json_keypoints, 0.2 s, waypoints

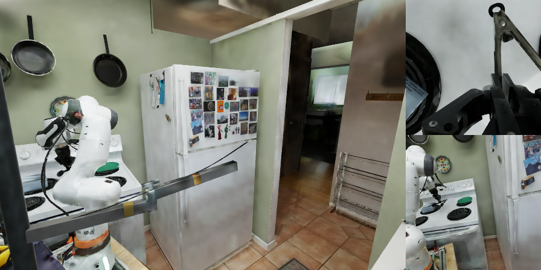R 123 635 123, 18 12 -98, 52 -86 -1, 9. Camera -257 -764 587, 77 60 -20, 62 -79 0
{"arm": {"points": [101.5, 620.9, 240.6, 115.6, 647.5, 123.5, 130.7, 622.3, 123.3]}}

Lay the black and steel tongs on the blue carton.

{"arm": {"points": [100.7, 619.1, 244.7, 117.5, 640.4, 127.4, 127.9, 623.3, 127.5]}}
